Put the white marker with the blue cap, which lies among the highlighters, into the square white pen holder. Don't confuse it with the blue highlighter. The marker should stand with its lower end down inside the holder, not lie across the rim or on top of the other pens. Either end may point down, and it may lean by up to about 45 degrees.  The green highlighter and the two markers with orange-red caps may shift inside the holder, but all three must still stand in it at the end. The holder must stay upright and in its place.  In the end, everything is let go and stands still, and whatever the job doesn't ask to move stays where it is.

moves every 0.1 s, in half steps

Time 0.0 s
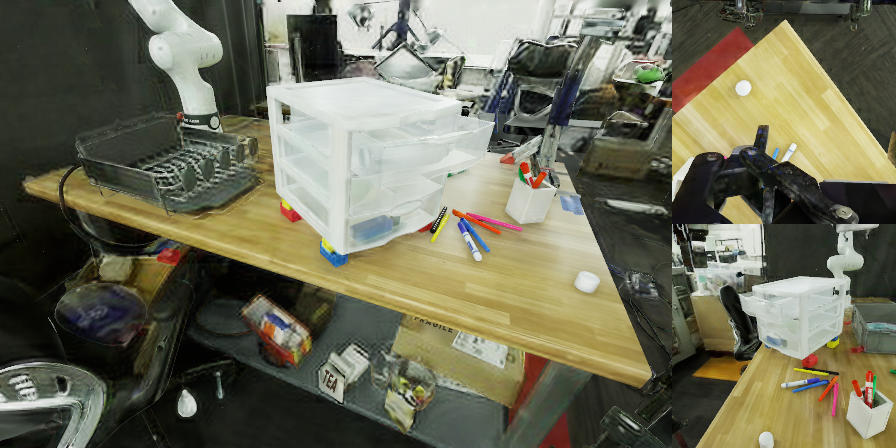C533 R597511346503600491409499458083e648427244

R493524506502502491500
R484550511505504483500
R477574519511506475500
R473590526517510472500
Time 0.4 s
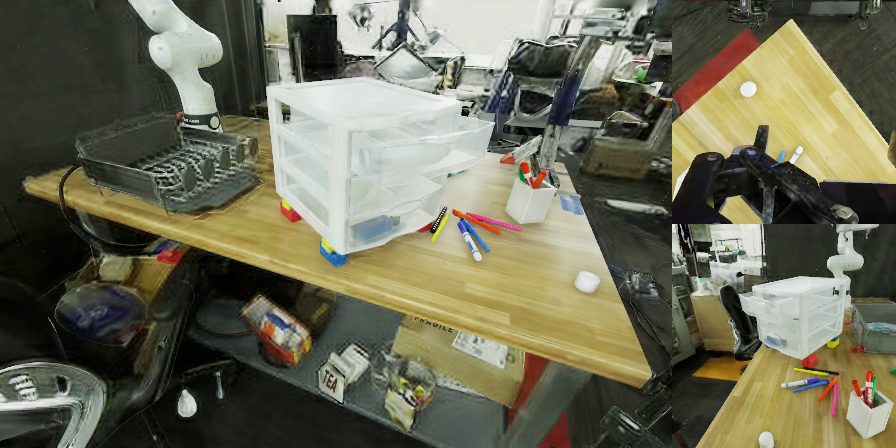C533 R595517347510599493409506459083e645426246

R473594528521510473500
R478594531526512476500
R481594535531514481500
R486580531532512485500
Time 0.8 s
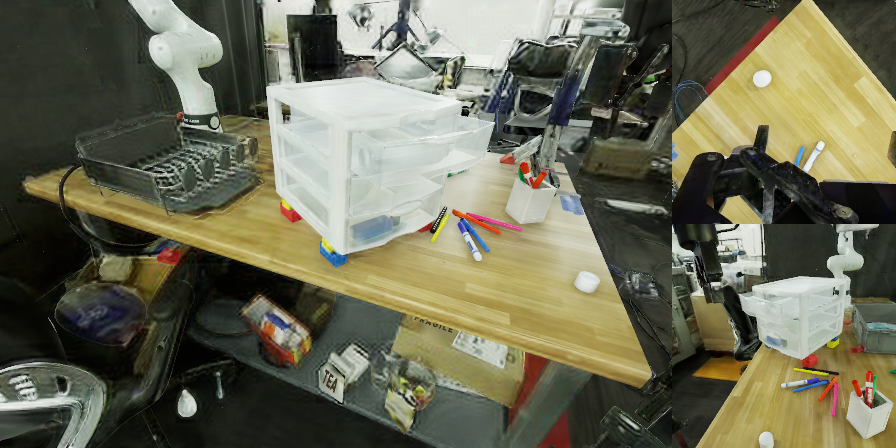C533 R590531351521598504409521465083e639425252

R488580531532512489500
R488580533535512491500
R490574531533510493500
R488578533534510495465
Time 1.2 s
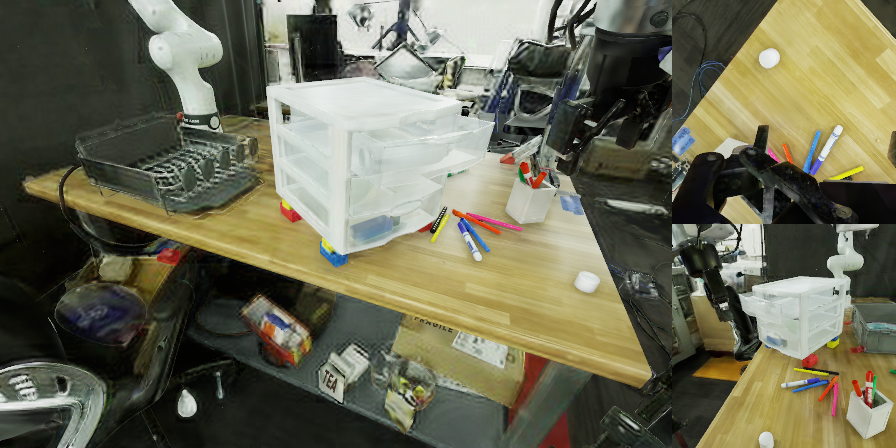C533 R588543354526595519408531474082e634424256

R486582533536510499465
R488572531531508500468
R486574530529508504478
R484576532530508506488
